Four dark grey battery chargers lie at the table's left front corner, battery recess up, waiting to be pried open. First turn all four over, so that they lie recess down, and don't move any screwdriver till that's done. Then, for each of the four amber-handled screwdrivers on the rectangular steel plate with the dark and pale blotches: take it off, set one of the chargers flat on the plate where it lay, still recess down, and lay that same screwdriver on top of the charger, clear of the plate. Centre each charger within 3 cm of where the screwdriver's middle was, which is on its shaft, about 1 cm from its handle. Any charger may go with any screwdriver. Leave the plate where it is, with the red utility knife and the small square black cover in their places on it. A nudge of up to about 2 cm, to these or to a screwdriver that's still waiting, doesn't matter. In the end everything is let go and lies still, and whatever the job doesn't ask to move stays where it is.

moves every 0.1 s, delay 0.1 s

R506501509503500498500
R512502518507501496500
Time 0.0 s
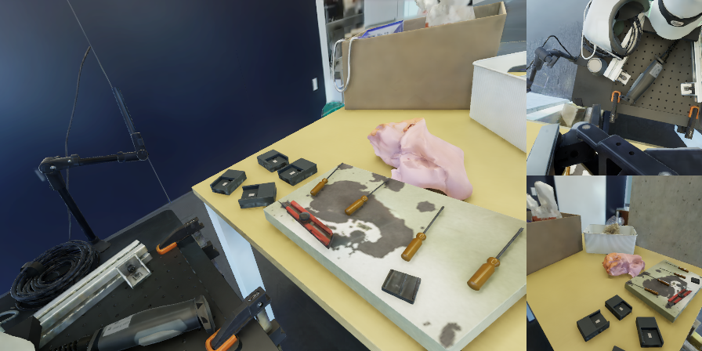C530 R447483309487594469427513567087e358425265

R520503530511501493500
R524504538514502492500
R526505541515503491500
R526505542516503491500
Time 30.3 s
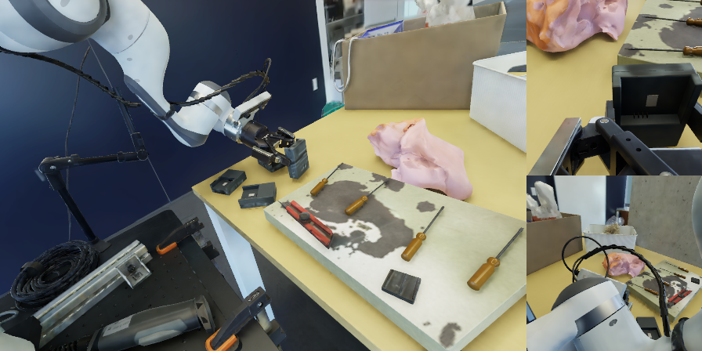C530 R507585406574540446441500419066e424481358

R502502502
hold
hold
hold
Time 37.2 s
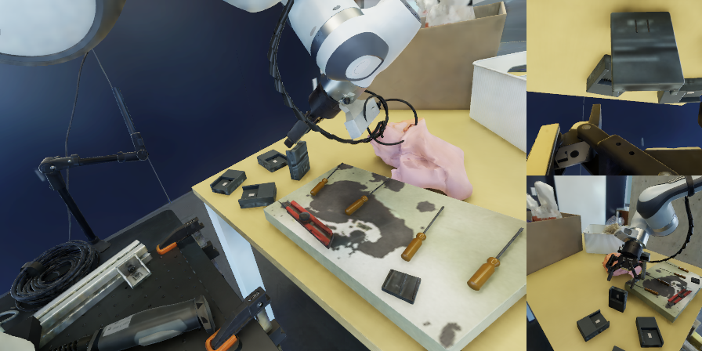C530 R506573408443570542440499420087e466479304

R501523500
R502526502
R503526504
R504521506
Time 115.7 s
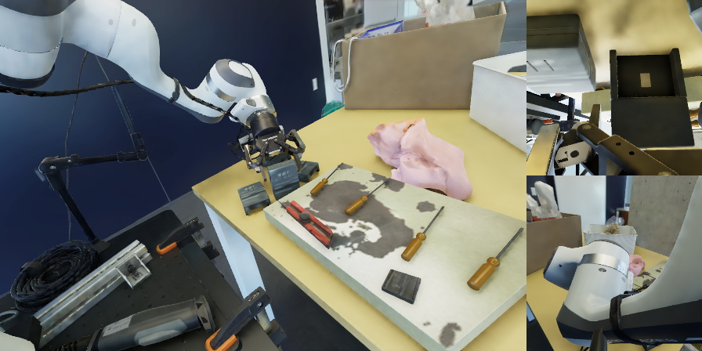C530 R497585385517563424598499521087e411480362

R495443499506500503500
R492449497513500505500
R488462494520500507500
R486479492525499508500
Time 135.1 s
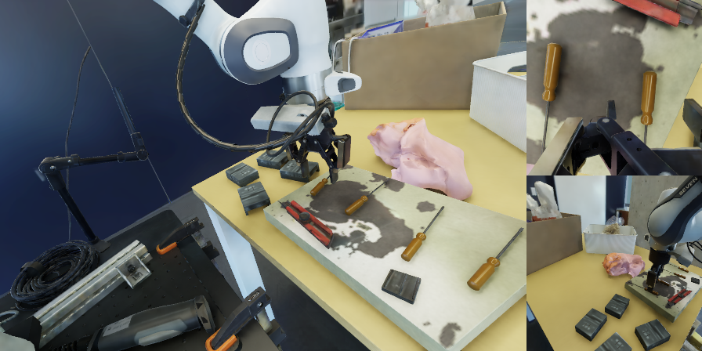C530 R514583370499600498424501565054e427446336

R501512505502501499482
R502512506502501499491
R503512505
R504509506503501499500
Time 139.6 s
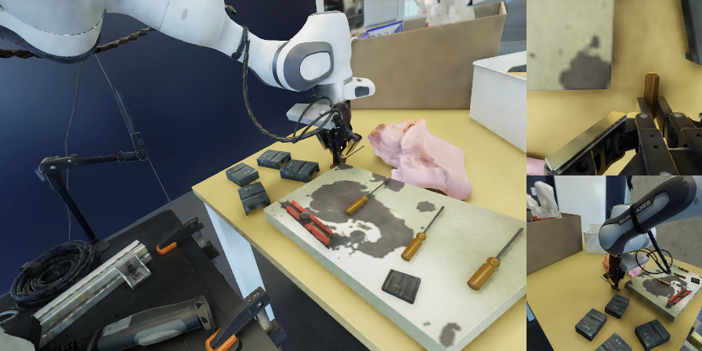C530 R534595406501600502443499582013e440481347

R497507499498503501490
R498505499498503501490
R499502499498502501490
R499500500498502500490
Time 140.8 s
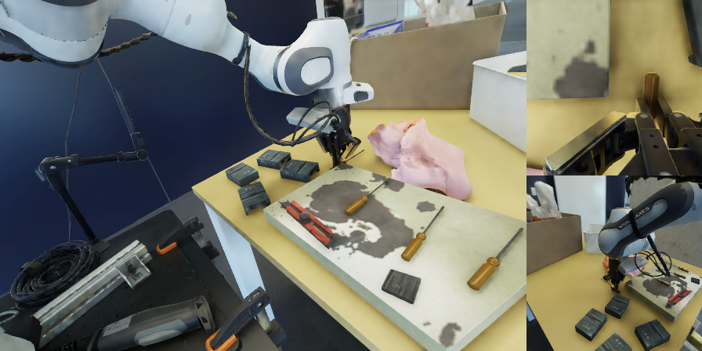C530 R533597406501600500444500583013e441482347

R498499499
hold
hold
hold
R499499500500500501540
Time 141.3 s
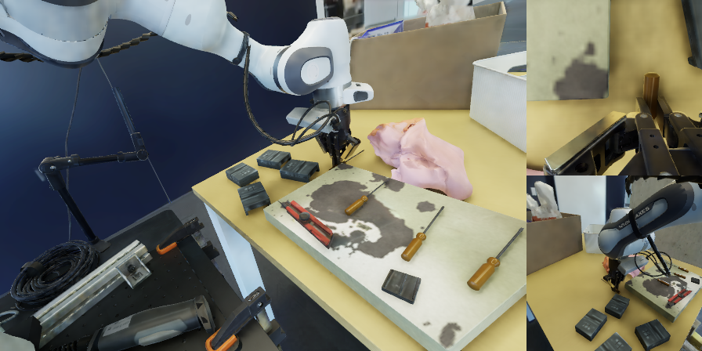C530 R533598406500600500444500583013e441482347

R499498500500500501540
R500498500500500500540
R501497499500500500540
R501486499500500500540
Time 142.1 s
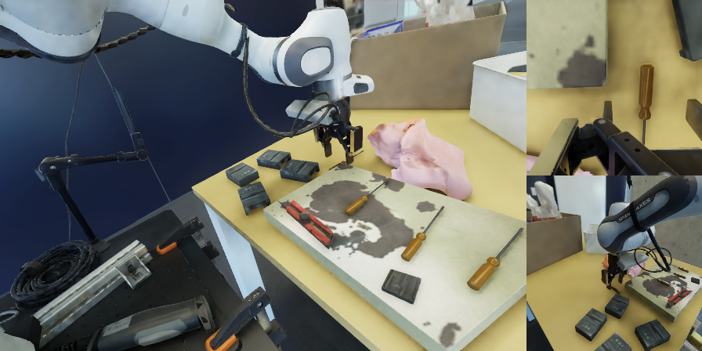C530 R534590407501600501448500585078e440479347

R476479496499522501509
R473491495499525501500
R472499494500527501500
R473501495501528500500
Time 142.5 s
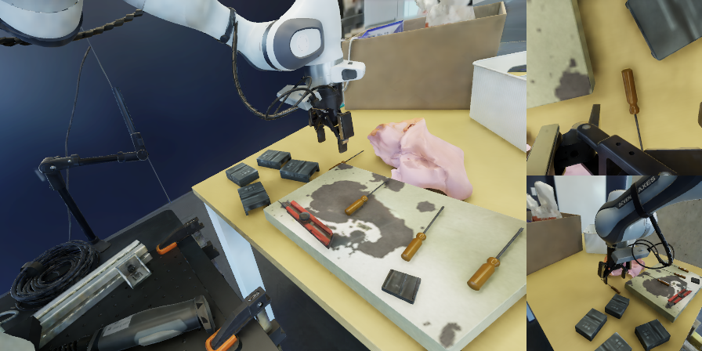C530 R528585407499600498469501595087e435473348

R475501496502529499500
R477500497502529499500
R477499498502529499500
R478498498502529498500
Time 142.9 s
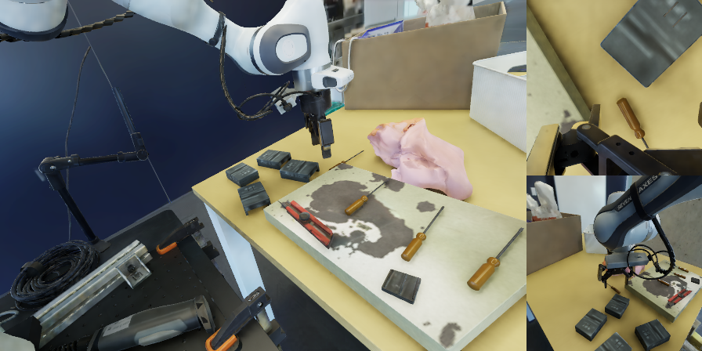C530 R521586407498600497497503600087e430470350

R478498498503529498500
R478498499503529498500
R478498498503529498500
R478498498503529498500
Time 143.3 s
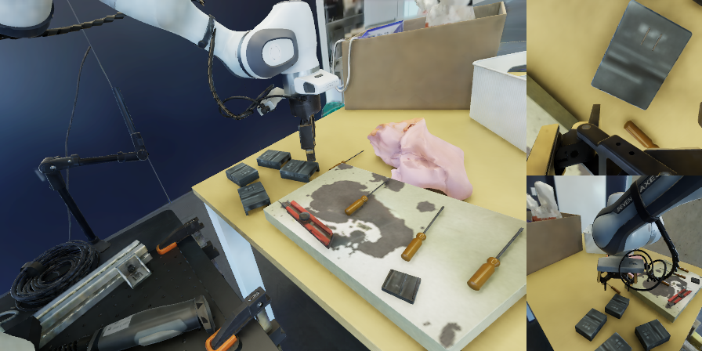C530 R515587408499600497525503597087e425467352

R478498499503528498500
R484498498503520498500
R487499498503518498500
R489500498503517498500
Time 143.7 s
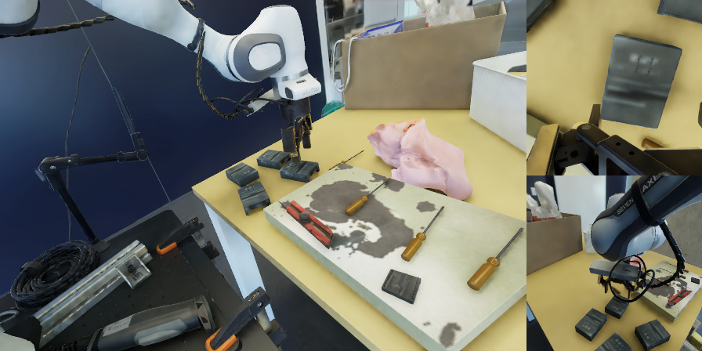C530 R509587408499600497546503588087e421465353

R491501498503515499500
R493503499503511499500
R496504500503508498500
R498505500503506498500
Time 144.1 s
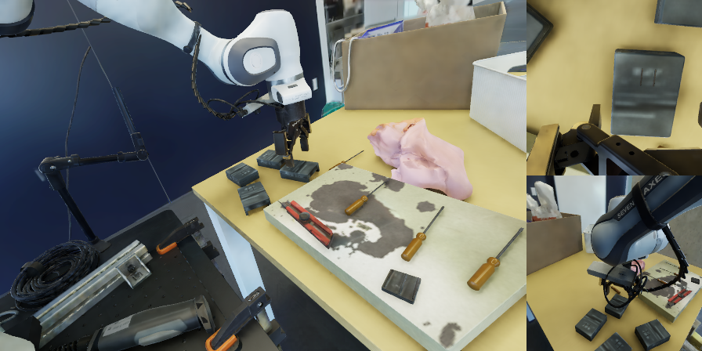C530 R506589408498600497557503582087e419464354

R499507500503505498500
R500507501503504498500
R501505501503503498500
R502504502503502498500
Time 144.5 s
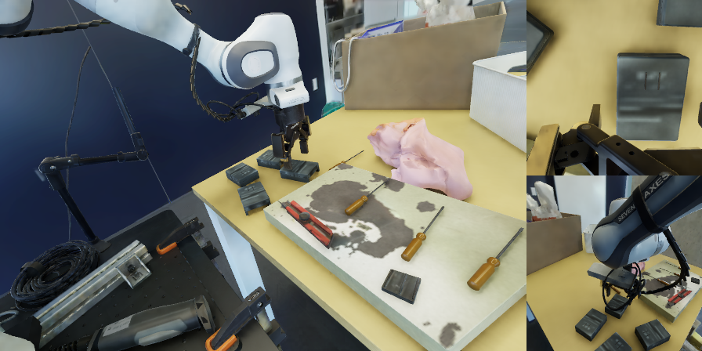C530 R506590407498600497559503580087e419464354

R502503503503501498500
R502503503503501497500
R502503503503501497500
R501503502
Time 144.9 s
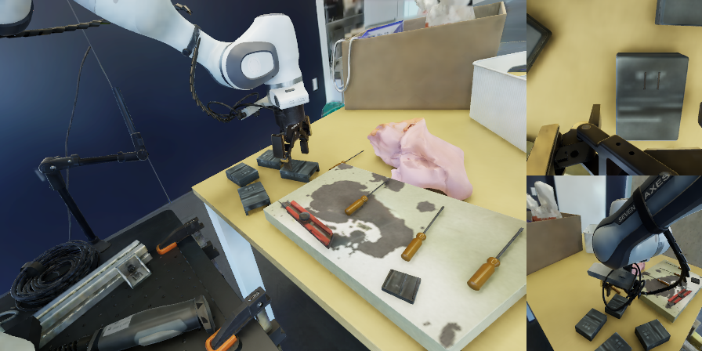C530 R506590407499600499560502580087e418464354

R500502501
hold
hold
hold
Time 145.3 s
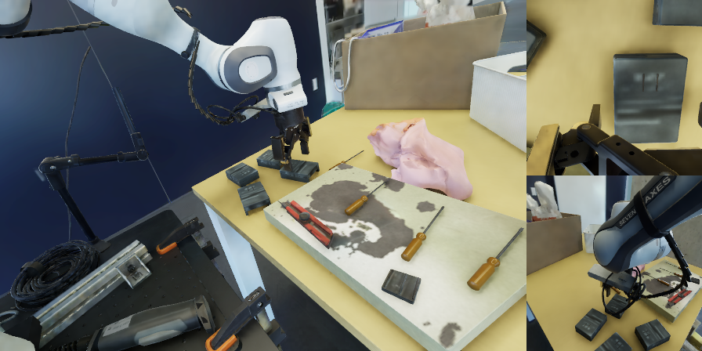C530 R506591407501600500561500579087e418465355

hold
R500504500
R500508500
R500511500
R501513500
R502512500
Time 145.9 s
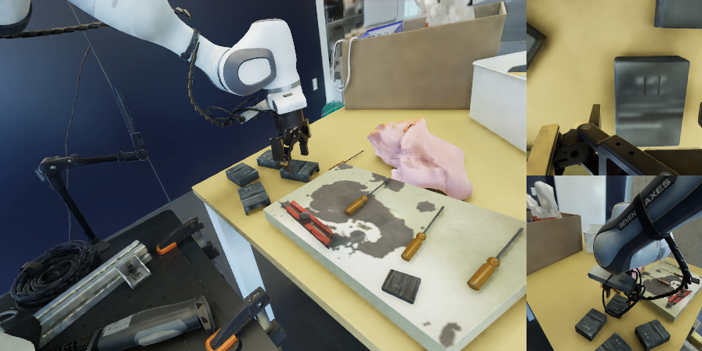C530 R505592408500600500561500579087e418465355

R503512500
R504512500
R505512500
R505509501
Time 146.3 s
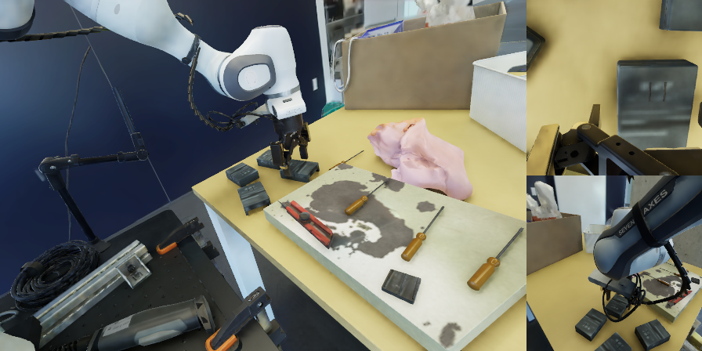C530 R505595407501600500561500579087e418466355

R505507501
R505505502
R505503503
R505503503
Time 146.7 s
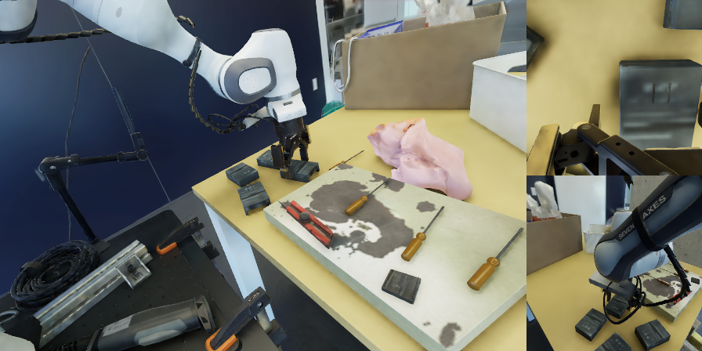C530 R505596407501600500561500579087e418467355

R505503503
R505503502
R504503502
R503502501
hold
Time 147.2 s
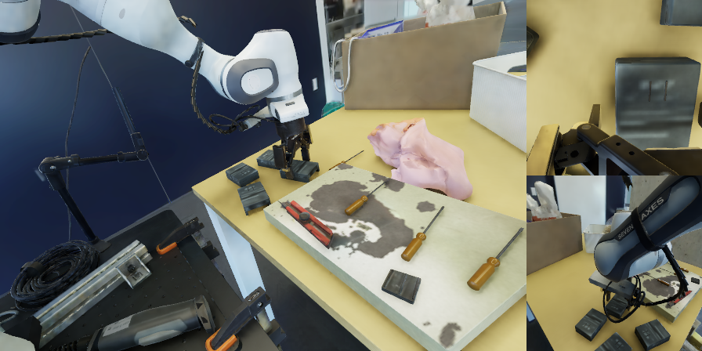C530 R506597407501600500560500580087e419468355

hold
hold
R498499500
R498499499
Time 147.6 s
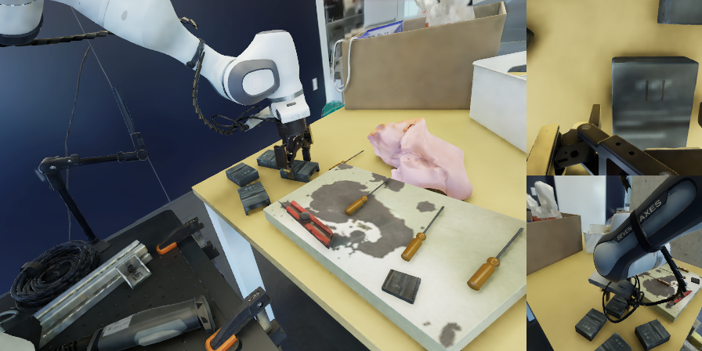C530 R507597408501600500560499580087e420468355

R498499499
R498499499
R498499499
R498499499
R498499499
R498500499499500501460
R498500499499500501460
R499499499500500501460
R500499500500500500460
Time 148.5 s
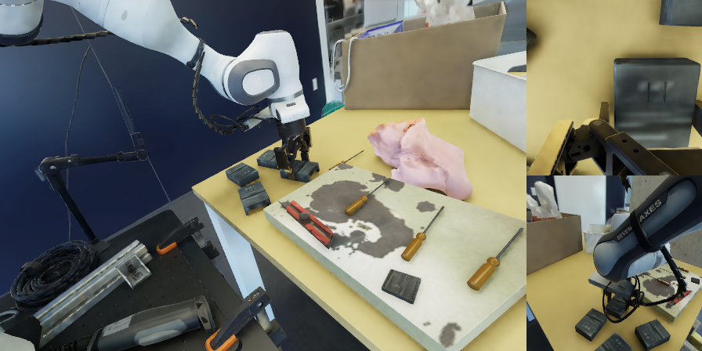C530 R506597408500600500560500580070e420468355

R500498500500500500460
R500498500500500500460
R500487500500500500460
R500476500
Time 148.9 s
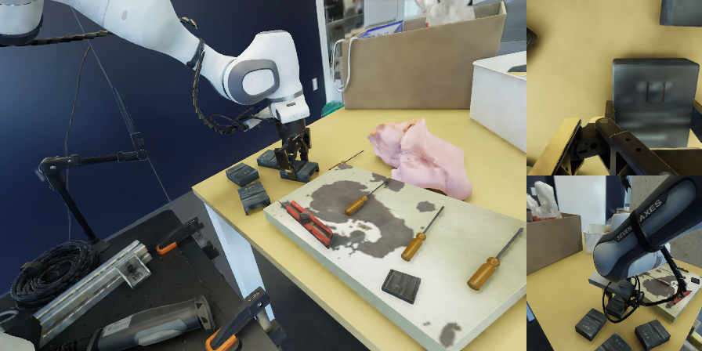C530 R506597408500600500560500580066e420468355

R501463499500499500490
R500452496499498500490
R502455488499490500490
R504462480499483500490
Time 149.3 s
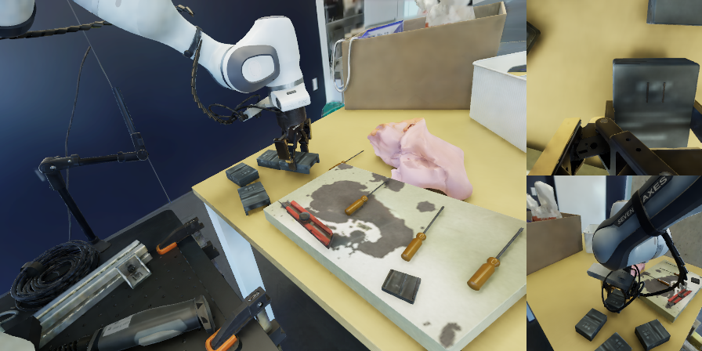C530 R508587409500600501558500581066e419464353

R505475472499477500490
R506486468499475500490
R507492467499473501490
R507495469500473500490
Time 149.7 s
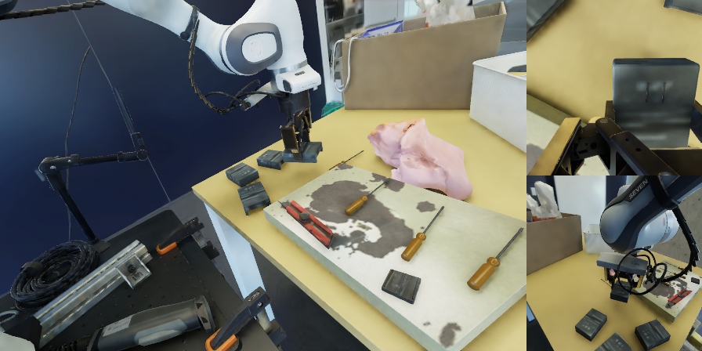C530 R511581402500600499537501593066e420458350

R507495472500472500490
R508494474501472499490
R508494476501472499490
R509494476502472498490
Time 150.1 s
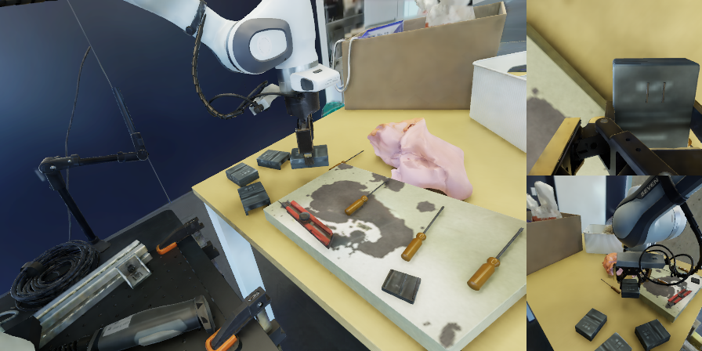C530 R514581394498600498514502599066e424456347

R510494476502472498490
R510494475502472498490
R510493475501472497490
R511493475501473497490
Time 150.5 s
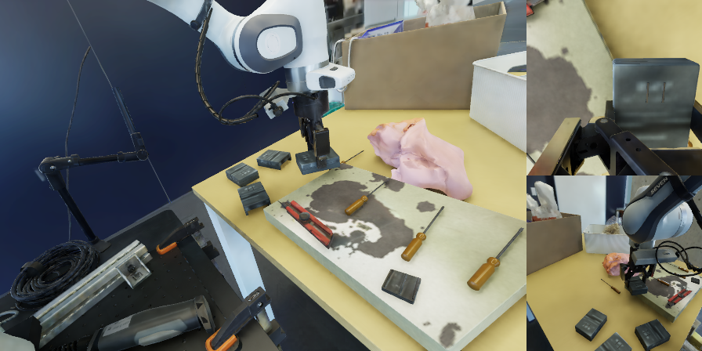C530 R518581386497600499483501599066e428453342

R510494477501474497490
R509495479502475498490
R508498481502478498490
R507500483501480497490
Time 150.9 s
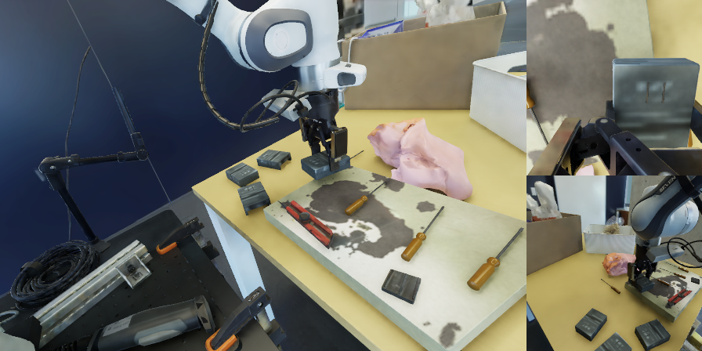C530 R521581380497600499459500591066e431452338

R506504487501485497490
R503506491501489497490
R502507494501492497490
R503507495500494496490
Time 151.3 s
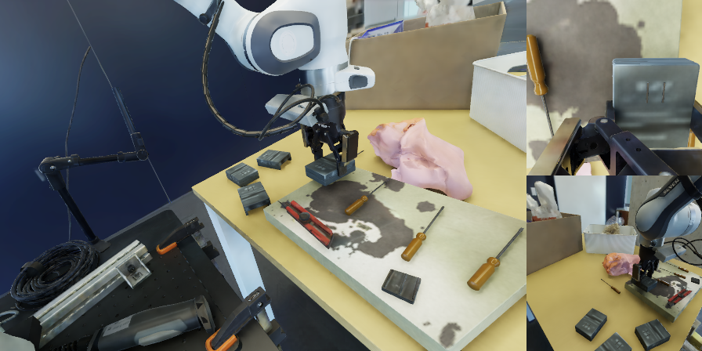C530 R522582377497600500448498586066e433452336

R504508496500495496490
R504509496500497496490
R504510497500498496490
R505508497500498496490
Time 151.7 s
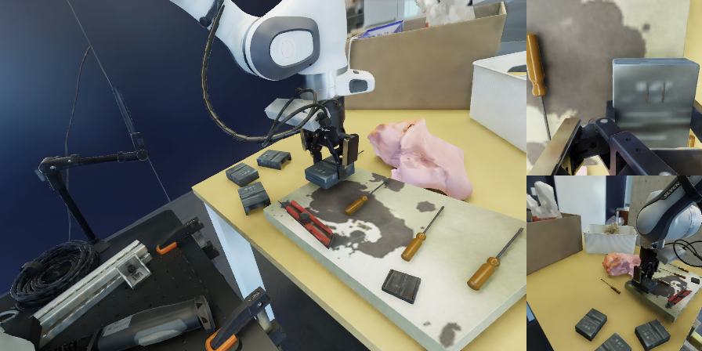C530 R521584377497600500446498584066e434452336

R506507497500499497490
R506505497500499497490
R506504498500499496490
R506504498500499496490
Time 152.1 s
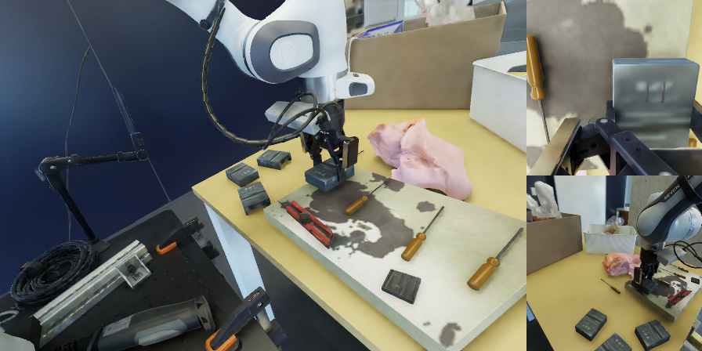C530 R521585376497600500446498584066e434452336

R506503498500499496490
R504503498
R503502498
R502501498
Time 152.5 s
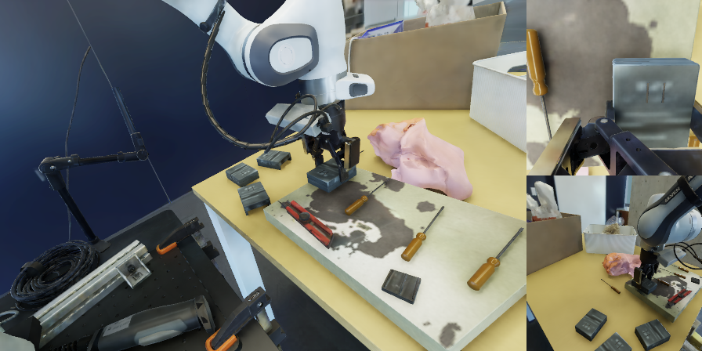C530 R522585376500600500445500583066e434452336

R501500499
hold
hold
hold
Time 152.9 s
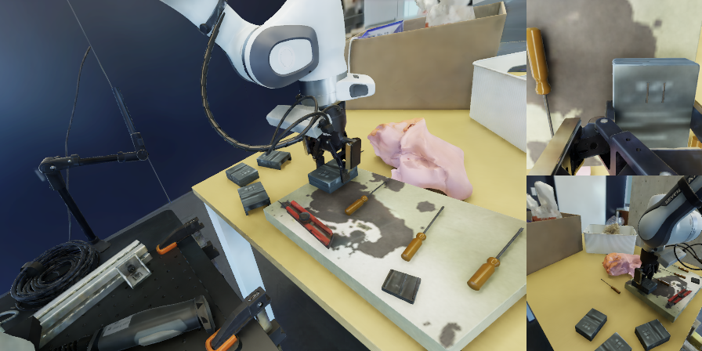C530 R523586376500600500445500583066e434452336

R499499500500500501521
R499499500500500500521
R499498500500500500521
R499498500500500500514
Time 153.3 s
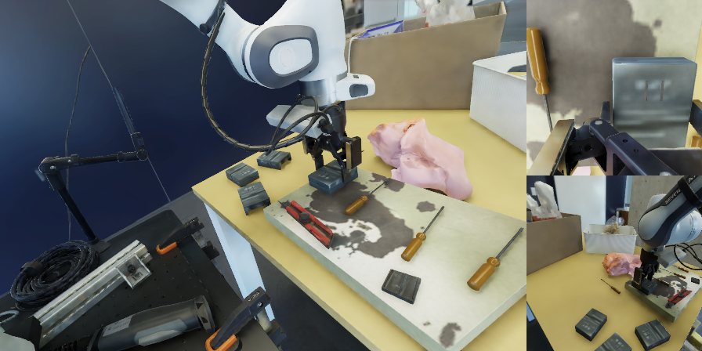C530 R523586376500600500445500583082e434452336

R501488504500500501505
R502477508
R506474520
R508475531
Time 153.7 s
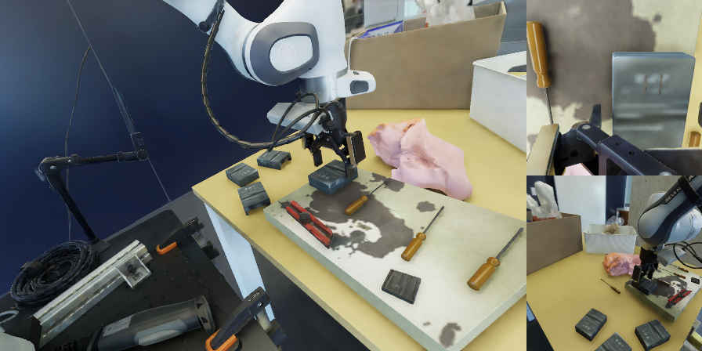C530 R524582378501600501444500583087e434452336

R509482539
R511490544
R513501546498502502500
R516509546497501501500
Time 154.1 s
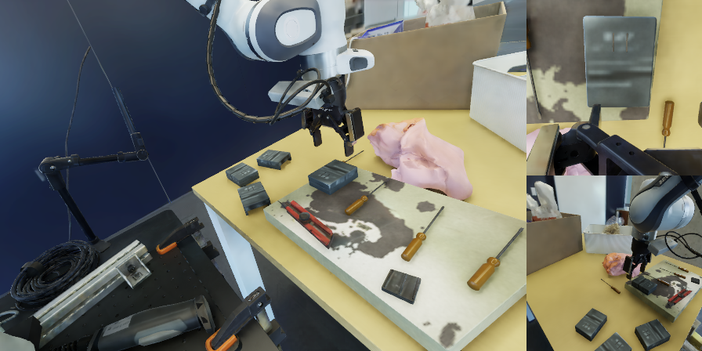C530 R527575389501600503444498583087e435454337

R517517546497501501500
R517520543497501501500
R514519533497502501500
R511523523497502502500
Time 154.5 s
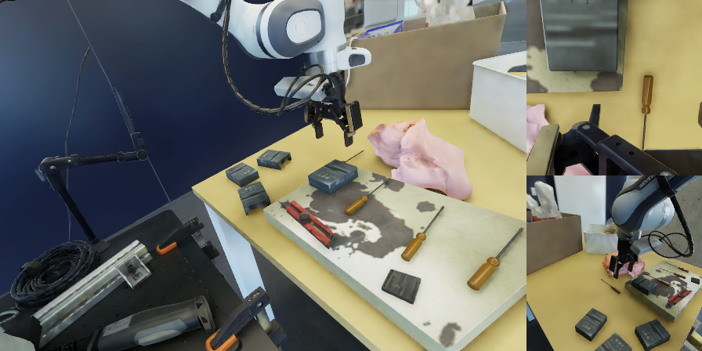C530 R531578401502600502443499582087e437463341

R508525515497502502500
R506525510498501502500
R504524508498501502500
R501518507498501502500
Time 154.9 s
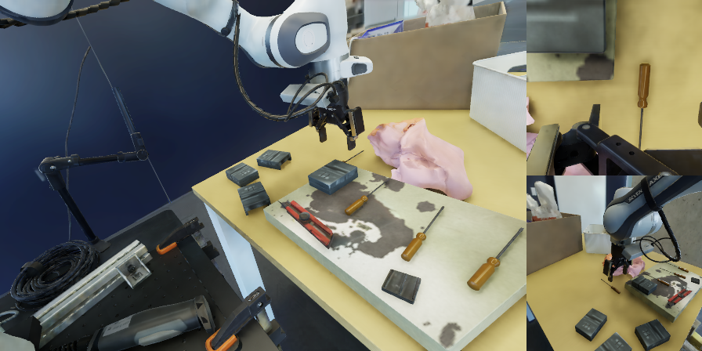C530 R533584404502600501443500582087e440470343

R500515506
R498513505
R497513504498502502500
R497514503498502502500
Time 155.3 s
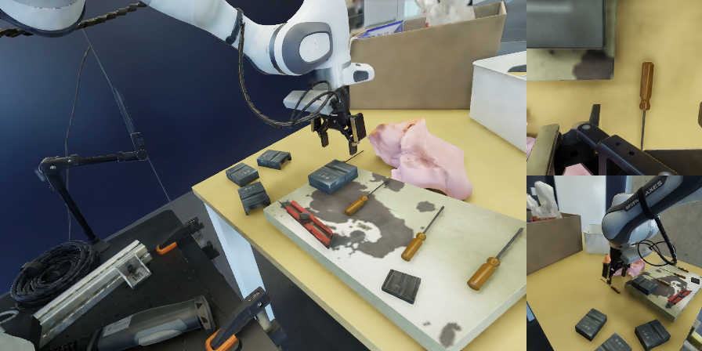C530 R534587405502600501443500582087e441473344

R497515503
R497514503
R498511503
R498508503
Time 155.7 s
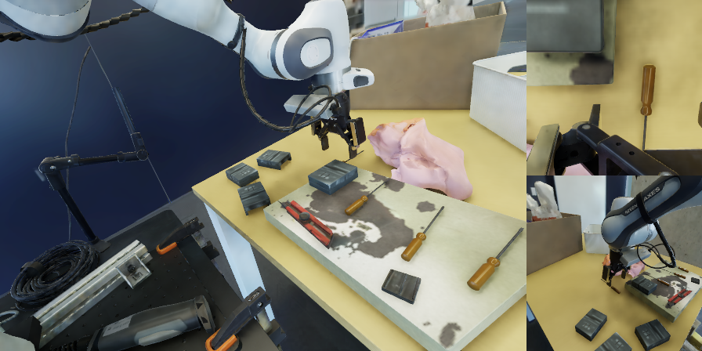C530 R533590405501600500443500582087e441475344

R498506504
R497505504
R497505503
R497505502
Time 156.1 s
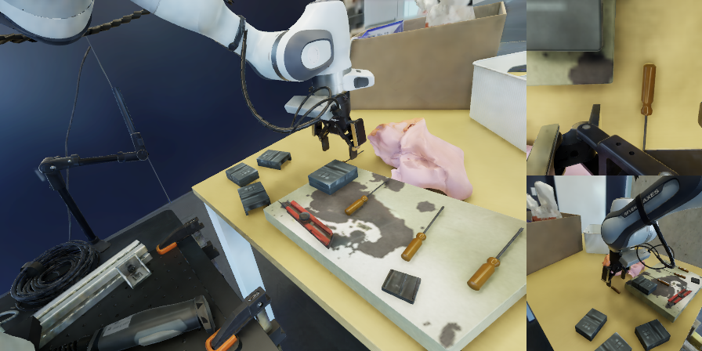C530 R533590405501600500444500583087e442476344

R498504501
R499502500
hold
hold
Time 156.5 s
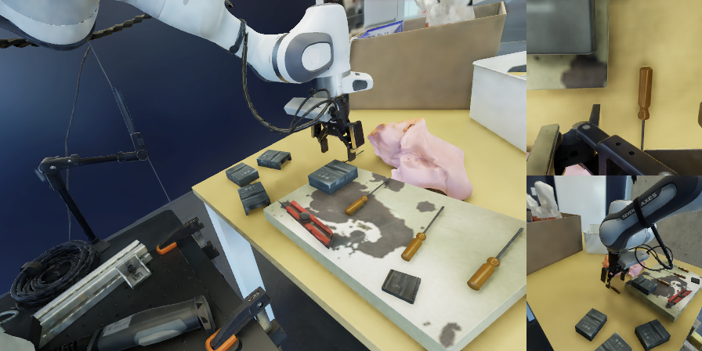C530 R533592406500600499445500583087e442478344

R500498499
hold
hold
hold
R499504500500500500460
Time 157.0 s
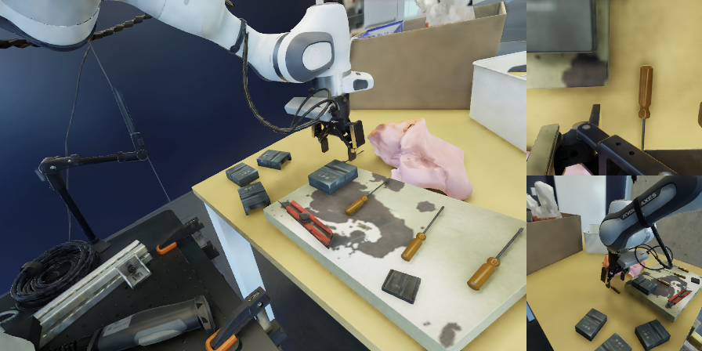C530 R533591406500600499445500583087e442478344

R499508500500500500460
R499512500500500500460
R500513501501500500462
R501512502501500500472
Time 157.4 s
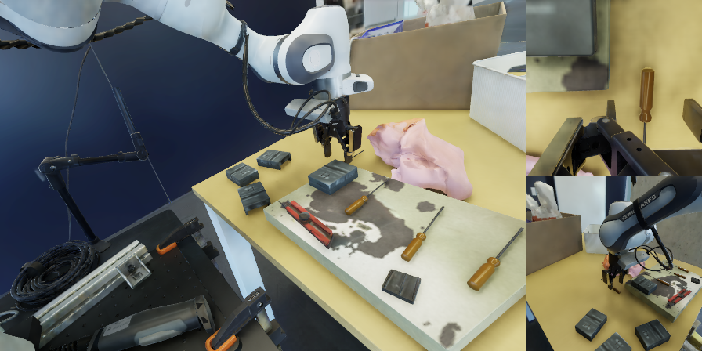C530 R532593405499600499445501583054e442479344

R502511503501500499482
R503511504502500499491
R503511505
R503509505
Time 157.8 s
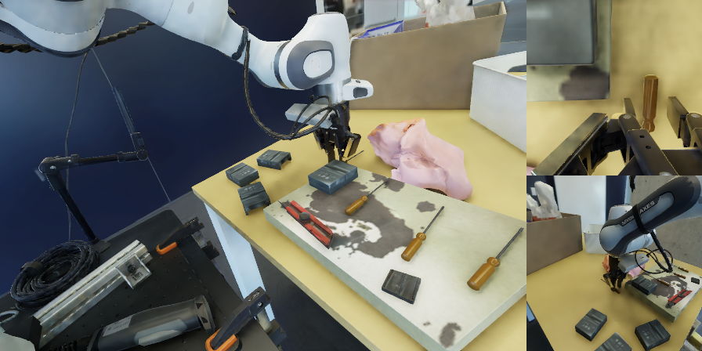C530 R532596405499600498444501583036e443480345

R504506505
R504504505
R504503506
R504502506
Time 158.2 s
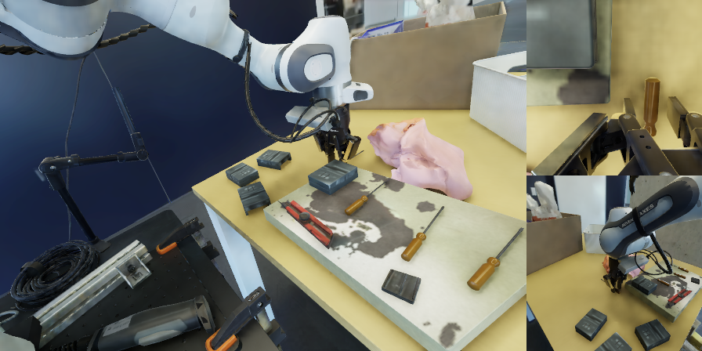C530 R532597405498600498444501583036e443481345

R504503505
R504503504
R503503503
R501502502
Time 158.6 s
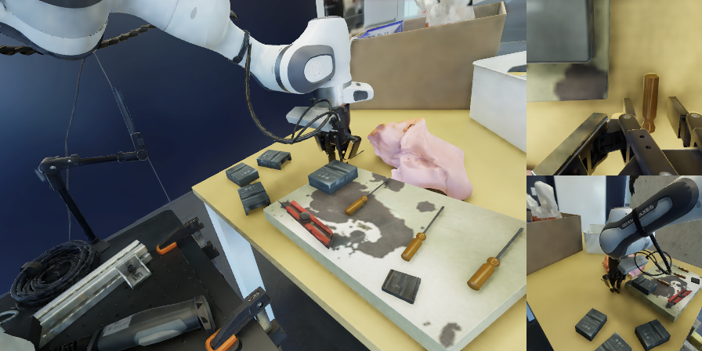C530 R533597405500600499445500583036e443481344

hold
hold
hold
hold
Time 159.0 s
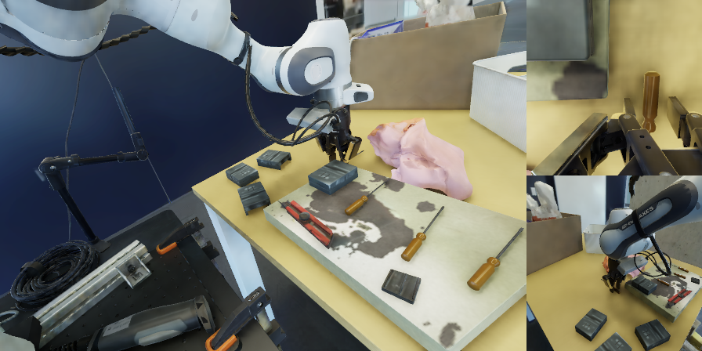C530 R533598406500600500445500583036e443482344

hold
R499500500500500500464
R500500499500500500464
R500499499500500500467
R500499499499500500477
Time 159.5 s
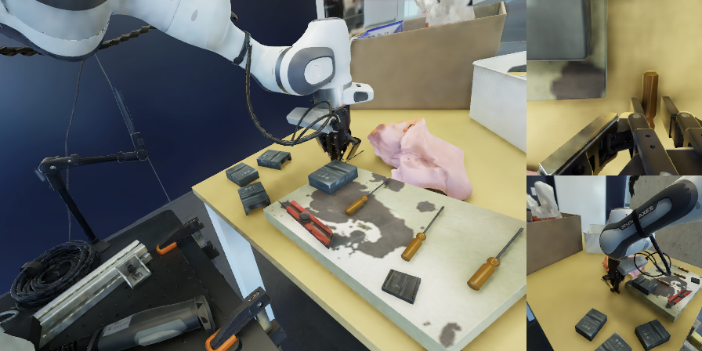C530 R533598406500600500445500583014e443482344

R500499499499500500486
R500498499499500500487
R500488499499500500487
R500478499
R499465498
R497455497
